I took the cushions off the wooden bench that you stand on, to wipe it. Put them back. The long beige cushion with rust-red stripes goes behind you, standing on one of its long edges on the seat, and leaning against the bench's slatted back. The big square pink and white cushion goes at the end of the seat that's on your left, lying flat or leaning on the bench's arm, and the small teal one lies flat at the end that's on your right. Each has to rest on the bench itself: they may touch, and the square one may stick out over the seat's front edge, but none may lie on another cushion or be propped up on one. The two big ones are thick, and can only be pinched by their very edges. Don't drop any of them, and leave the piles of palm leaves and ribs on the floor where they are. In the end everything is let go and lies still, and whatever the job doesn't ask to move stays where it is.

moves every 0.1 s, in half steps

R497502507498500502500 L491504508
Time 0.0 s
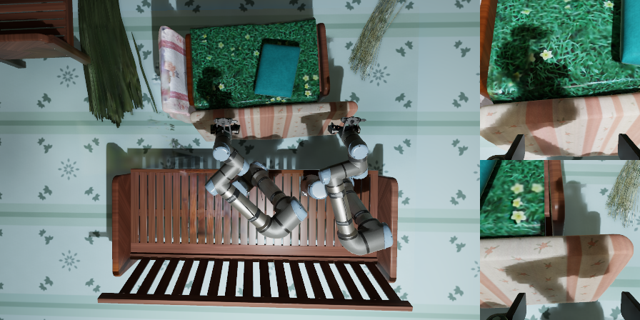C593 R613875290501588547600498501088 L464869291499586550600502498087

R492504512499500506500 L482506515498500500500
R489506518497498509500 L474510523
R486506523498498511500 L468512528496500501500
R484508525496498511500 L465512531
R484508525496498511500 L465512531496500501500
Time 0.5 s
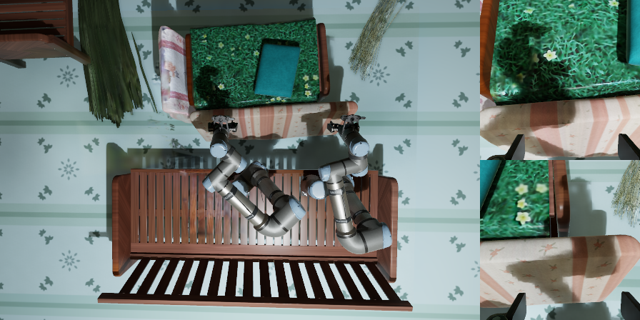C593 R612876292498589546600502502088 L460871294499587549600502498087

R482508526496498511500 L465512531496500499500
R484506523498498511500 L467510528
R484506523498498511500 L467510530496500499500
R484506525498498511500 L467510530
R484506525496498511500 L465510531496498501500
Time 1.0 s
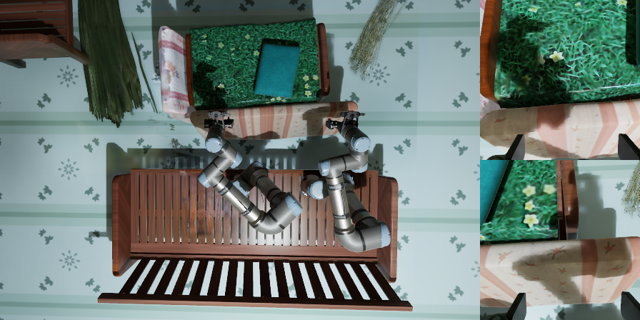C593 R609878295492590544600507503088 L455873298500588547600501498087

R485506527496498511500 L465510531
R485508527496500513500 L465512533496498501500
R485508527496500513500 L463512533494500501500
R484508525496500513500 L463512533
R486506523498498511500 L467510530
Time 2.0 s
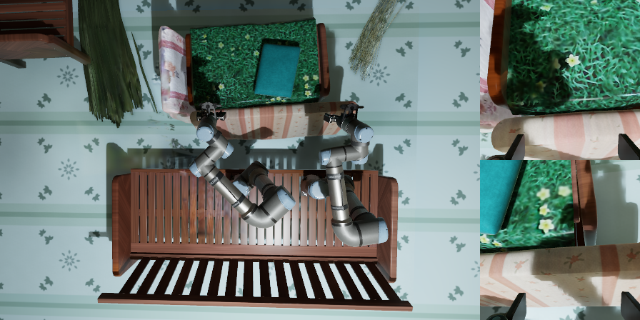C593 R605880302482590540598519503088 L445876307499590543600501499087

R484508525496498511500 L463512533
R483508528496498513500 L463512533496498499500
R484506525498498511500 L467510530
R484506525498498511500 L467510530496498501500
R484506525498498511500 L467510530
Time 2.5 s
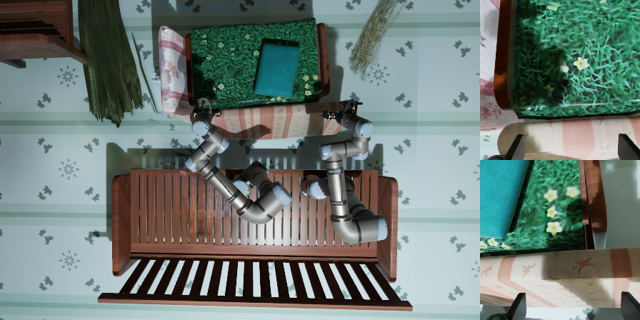C593 R602882306476589538597525504088 L440879312500591541600501499087

R484506525498498511500 L467510530496500501500
R484506525496498513500 L465512533496500501500
R484508525496500513500 L465512533494500501500
R485508527496500513500 L463512533
R485508527496500513500 L463512533
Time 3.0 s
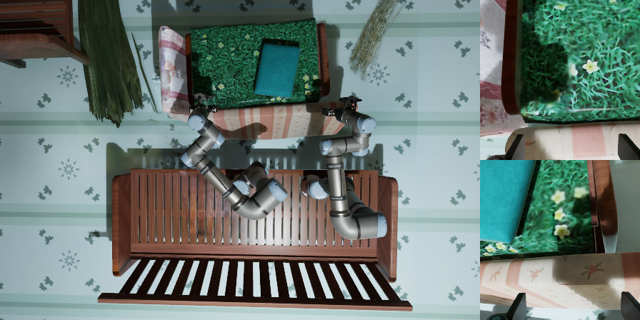C593 R600883310470588536595531504088 L434881316499592539600501500087

R486506525498498511500 L467510530496500501500
R486506525498498511500 L467510530
R484506525498498511500 L467512530496500499500
R484506525496498511500 L465512531
R484506525496498511500 L465512533496500499500
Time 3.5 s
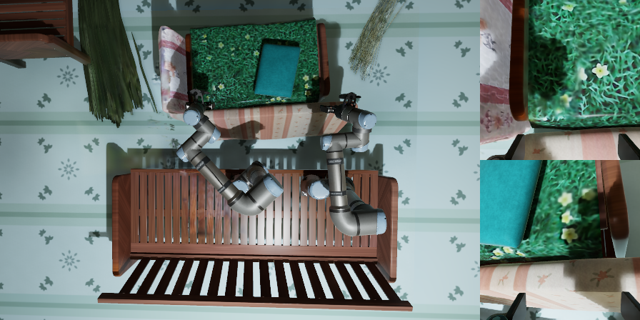C593 R598884314465587534593536504088 L429882321499593537600501500087

R484506525496498511500 L465512533
R484506525496498511500 L463512533494500501500
R485508527496498511500 L463512533
R484506525498498511500 L467512530
R484506525498500511500 L467512530496500501500
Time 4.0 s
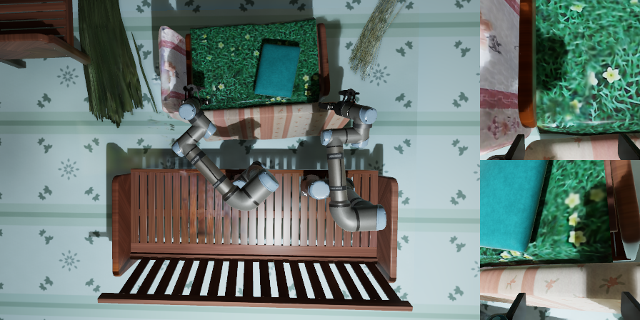C593 R595886317459586532591542504088 L424885325499594535600501500087

R484506525498500511500 L467512530
R484506525498500511500 L465512531496500499500
R484508525496498513500 L465512533
R484508525496498513500 L465512533496498499500
R485508527496498513500 L463512533496498499500
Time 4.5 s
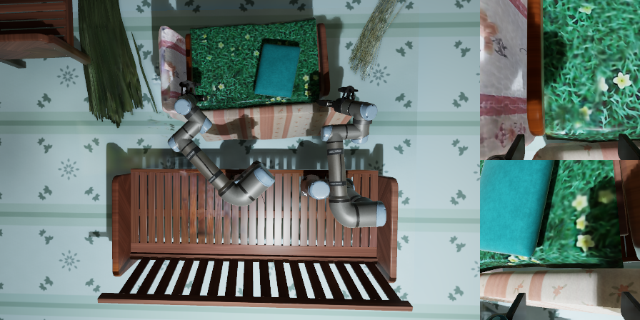C593 R593887321454584530588547504088 L419886330500594533600500500087

R485506527496498513500 L463512533494498501500
R486506525498498511500 L467512530
R486506525498498511500 L469512530
R486506525498498511500 L469512530496500501500
R484506525496498511500 L467512530
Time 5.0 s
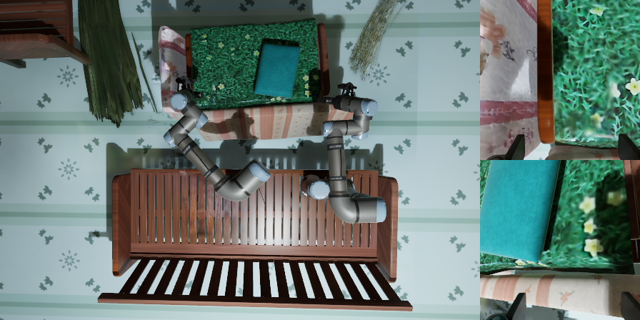C593 R591888324449581528585552503088 L414888334499595531600501501087

R484506525496498511500 L465512531496500499500
R485506527496498511500 L465514533
R485508527496500511500 L463514533496500499500
R485508527496500513500 L463514533494500499500
R486506525498500511500 L467512528
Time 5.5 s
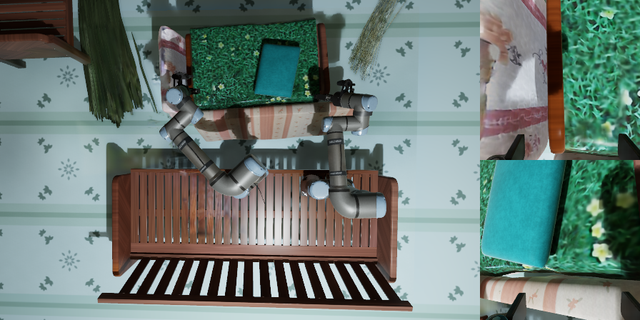C593 R589889328445579526583556503088 L409890338500596529600500501087

R486506525498500511500 L467512528
R486506525498498511500 L467512530
R484506525496498511500 L467512530496500501500
R484508525496498513500 L465514533
R484508525496498513500 L465514533494500501500
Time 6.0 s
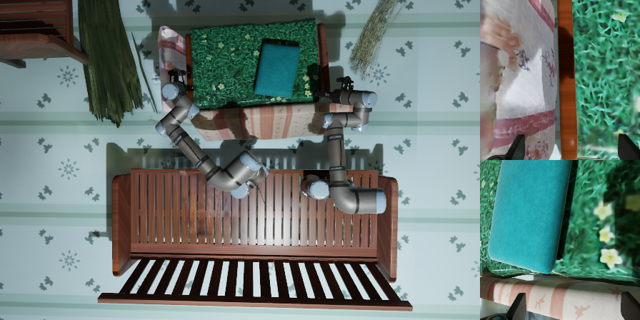C593 R586891331440576524579562502088 L404892343500596526600500501087

R485508527496498513500 L465514533
R485508527496498511500 L465514533
R486506525498498511500 L467512530496500499500
R486506525498500511500 L467512530
R484506525498500511500 L467512530496500499500
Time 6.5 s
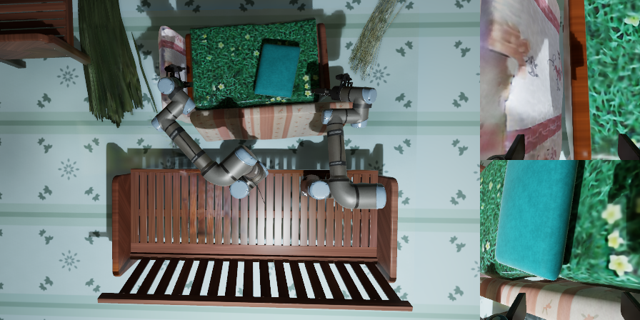C593 R584892335435573522575566502088 L398894347500597524600500501087

R484506525496500511500 L465514531
R484506525496498511500 L465514531494498501500
R485508527496498511500 L463514531
R485508527496498513500 L463514533
R485508527496498513500 L465514533496500501500
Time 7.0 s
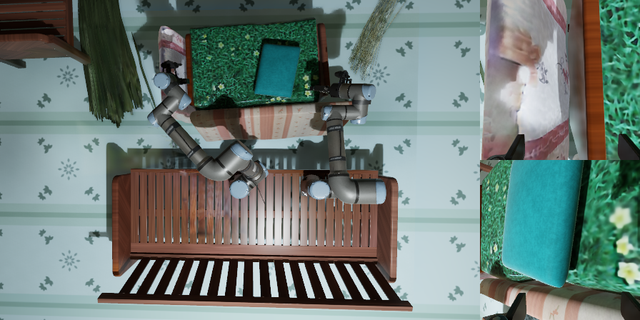C593 R581893339431569520571570501088 L393896352499598522600500502087

R486506525498498511500 L469512530
R486506525498498511500 L469514530496500499500
R486506525498500511500 L469514530
R484506525496500511500 L467514532496500499500
R484508525496500511500 L467516532
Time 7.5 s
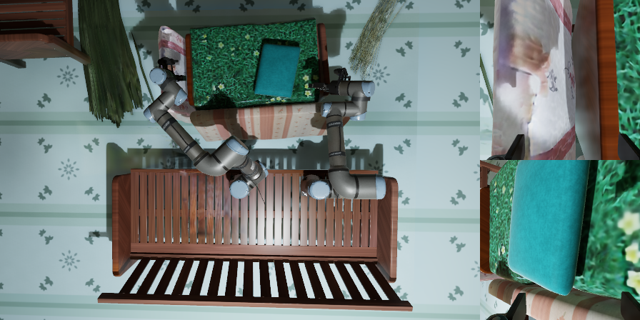C593 R579895342427566518567574500088 L388898356500598520600500502087

R484508525496498511500 L465516533496500501500
R485508527496498513500 L465516533496500501500
R485508527496498513500 L465516533
R486506525498498511500 L469514532496500499500
R486506525498498511500 L469516532
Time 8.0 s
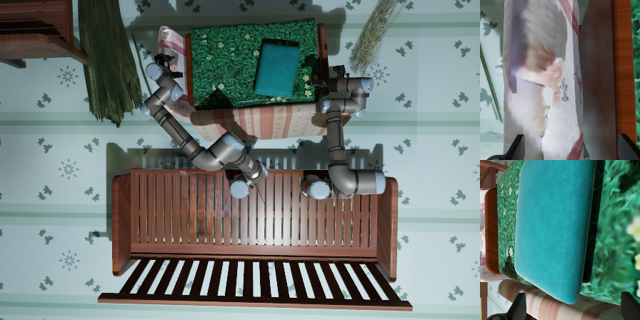C593 R577896346423562516563578499088 L383900360500598518600500502087

R486506525498500511500 L471518532
R486508525496500511500 L471520532496500501500
R485508527496500511500 L470520534
R485508527496498513500 L470522534
R485508527496498513500 L470522534
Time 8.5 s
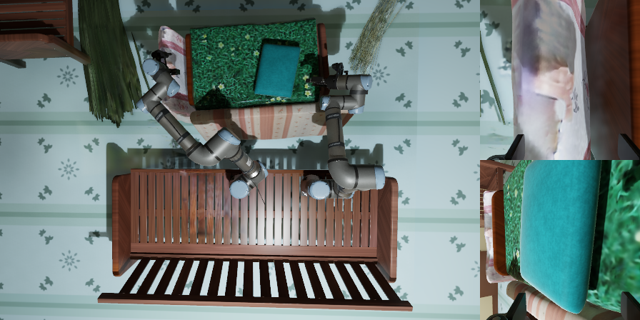C593 R575897349420558515558581498088 L379903365500599517600500502087

R485508527496498513500 L470522534
R486506525496498511500 L473520531498500500500
R488506523498500511500 L475520529
R487506521497500509500 L478518526
R489504520497500509500 L480518526
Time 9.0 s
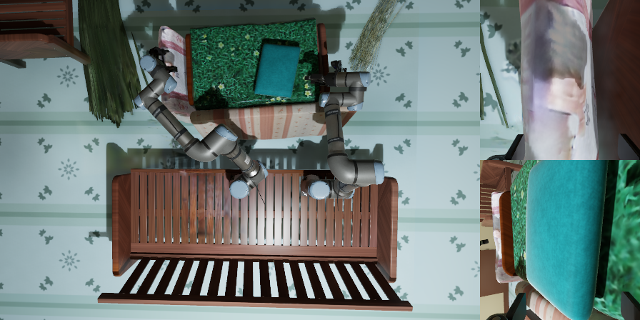C593 R572898353416553513553585496088 L374906370499599516600500502087

R489504518497500509500 L482518524
R491504516497498507500 L484516523
R491504516497498507500 L485516521
R492504514499498506500 L487514519
R492504514 L489514516
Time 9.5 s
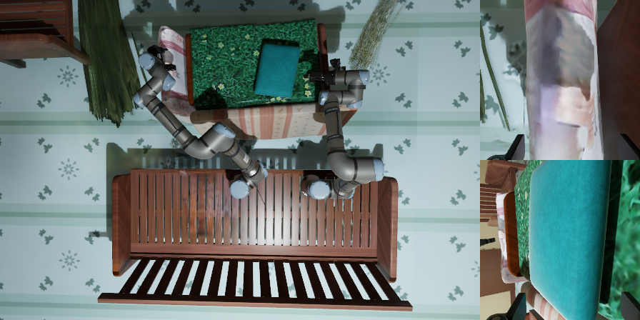C593 R571899355414550512550587495088 L371908373499599516600500502087

R494504511499500504500 L490512514
R494502511 L492510514
R494502509499500504500 L492510514
R494502509 L494508511
R495502507 L494508511
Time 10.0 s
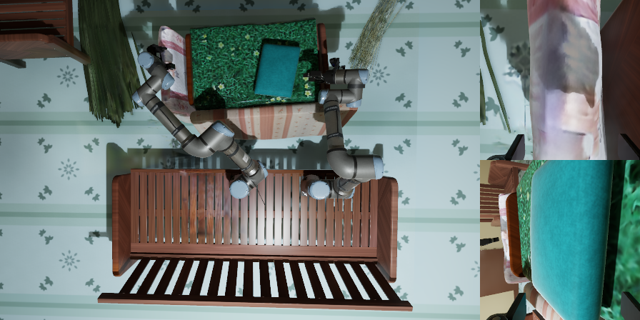C593 R570900357413548512548587495088 L370910374499599516600500502087

R495500507 L496508509
R495500507498500502500 L496508509
R497500507 L496506509
R497500507499500504500 L496506509
R497500507 L496506509
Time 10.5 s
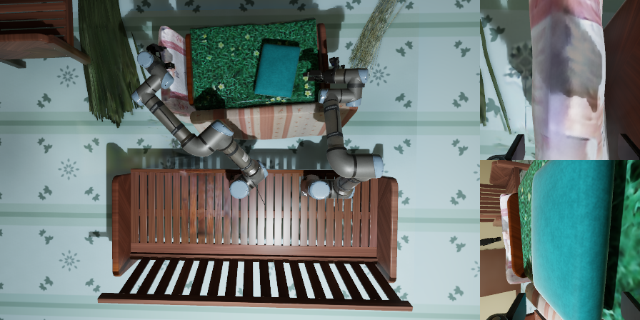C593 R570900357413547511547588494088 L369911376499599516600500502087

R497502505 L497506507
R497502507 L497506507
R497502507 L497506507
R497500507 L497506507
R497500507500498502500 L497506507
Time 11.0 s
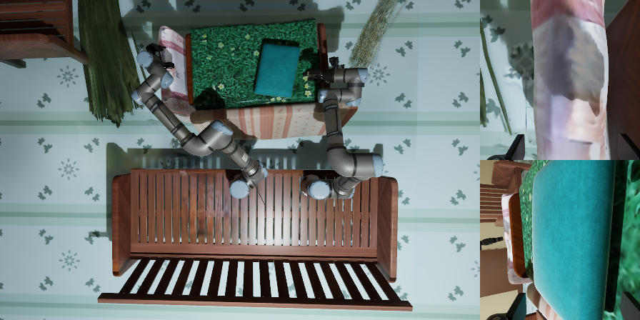C593 R569900358412547511546588494088 L369911376499599516600500502087

R497500505 L497506509
R497500505 L497506507
L499504506
L499504504
L501502504
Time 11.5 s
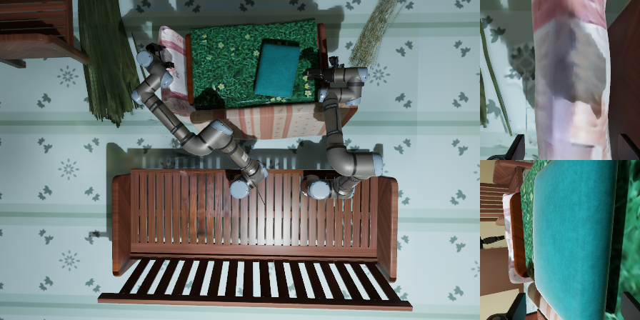C593 R569900359412546511546589495088 L368912377499599516600500502087

hold
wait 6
R496508499 L500504498
R494514499 L499508496
R489522498 L501514496
R487528498498502500500 L501516494
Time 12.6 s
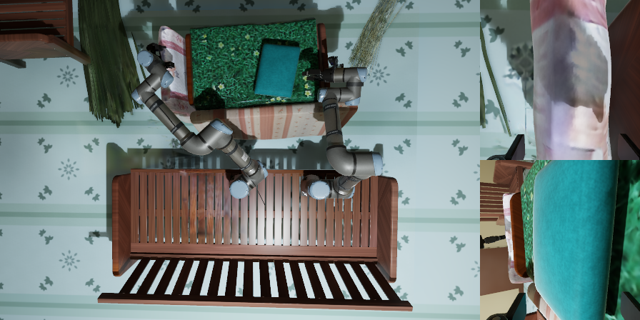C593 R568901359412546511545589495088 L368913377500599515600500502087

R486530499 L503512493
R484532499 L503512493
R484532499 L503514493
R484532499 L503514493
R484532499 L501514494
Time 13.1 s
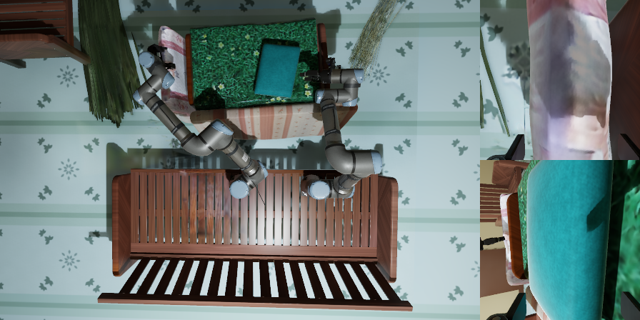C593 R566905359412546511545589494088 L369916377500599515600500502087

R484532499 L501514494
R484532499 L501514492
R486532499 L501514492
R482530499 L501514494
R480526500 L499514494
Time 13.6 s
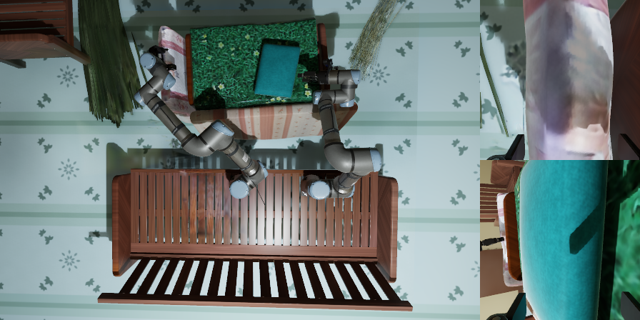C593 R563909359412546511545589494088 L369919376500599515600500502087

R476524500 L499514496
R474522501 L497514496
R472522501 L497514496
R472520501 L497516496
R472520501 L497516496
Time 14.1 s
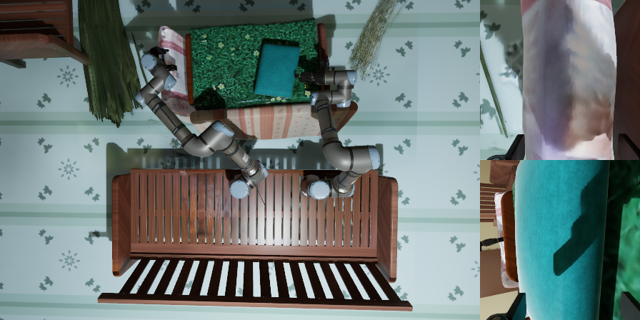C593 R559912359412546511545589494088 L370922376500599515600500502087

R472520501 L497516496
R472520501 L497516496
R472520501 L499516496
R472520501 L499518496
R474520503 L499518496
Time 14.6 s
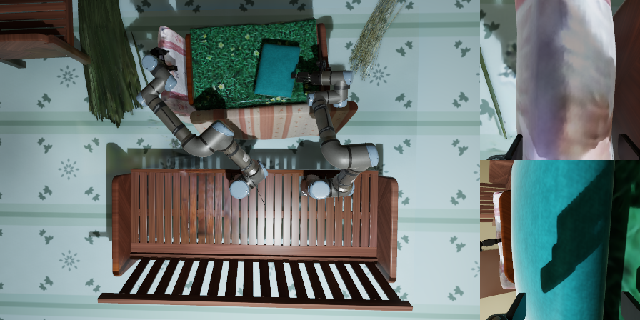C593 R555915359412546511545589494088 L370924376500599516600500502087

R474518503 L497512496
R474516503 L497506496
R472516503 L497502496
R470514503 L497500496
R474512503 L497498496
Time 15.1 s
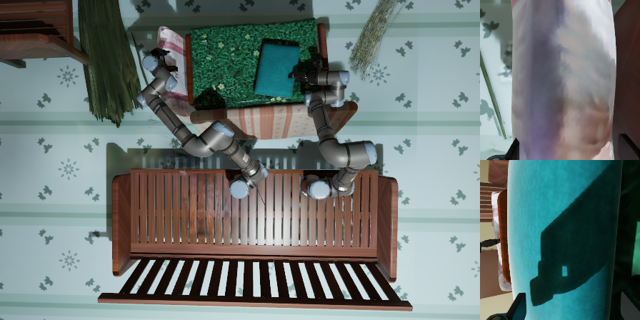C593 R551917360412546511545589494088 L370926376499599516600500502087

R478510502 L497498496
R482510501
R484510501
R486510501
R486510501
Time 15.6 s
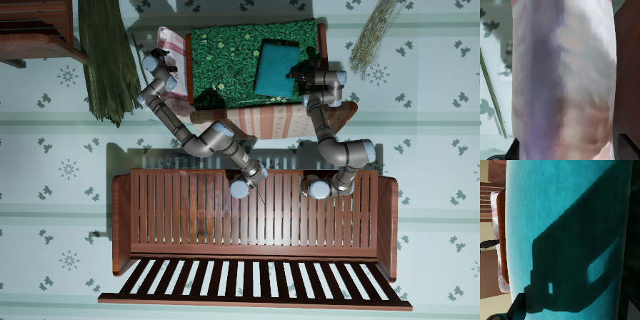C593 R548918360412546511545589494088 L369926375499599516600500502087

R486510501
R486508501
R486510501
R484510501
R500500500
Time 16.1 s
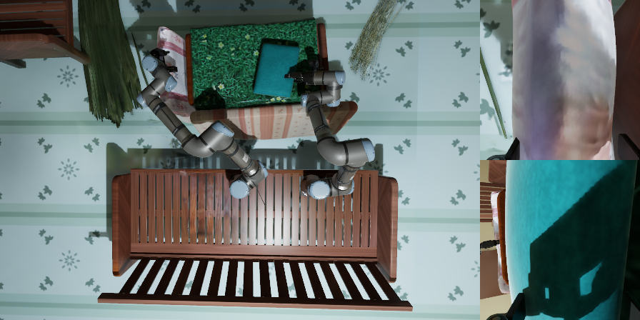C593 R546918360412545511545589495088 L369925375499599516600500502087

R500500500
hold
hold
hold
hold
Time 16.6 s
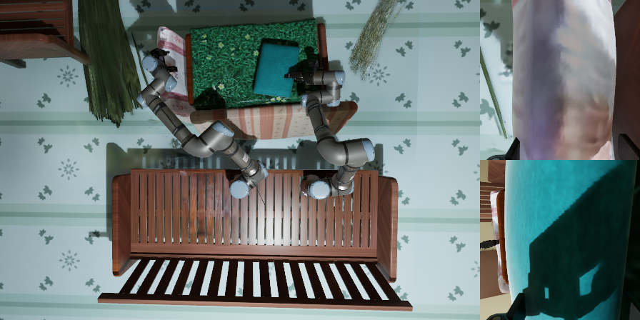C593 R546918360412546511545589494087 L369925375499599516600500502087

hold
R502500500502500500460 L498500500500500500460
R500502500502500500460 L496502499500500500460
R498502500502500500460 L496502499500500500460
L496502499
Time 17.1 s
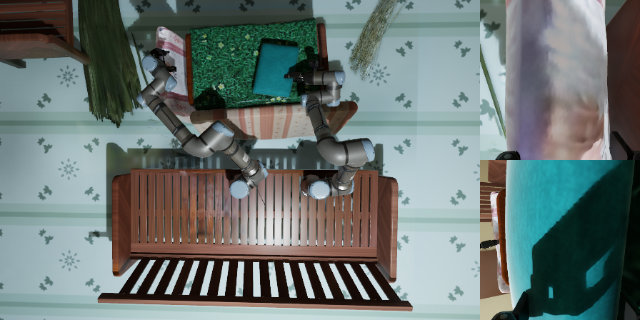C593 R546918361412546511545589495081 L369925375499599516600500502075

R498502500500500500460 L496504499500500500460
R498502500500500500460 L495504497500500500460
R498502500498500500460 L495504497500500500460
R500502500500500500460 L495504497500500500460
L496504499500500500460
